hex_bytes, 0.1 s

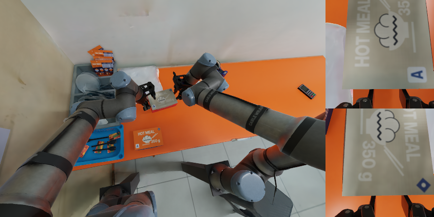R 145 669 376, -32 94 -11, -34 0 94, 41. L -36 668 309, 32 94 12, 34 0 -94, 40. Camera 777, 8 92 39, 100 -9 0

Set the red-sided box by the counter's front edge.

7EF7B77F77FC7FF80B89C8138408057FD7FF80989B
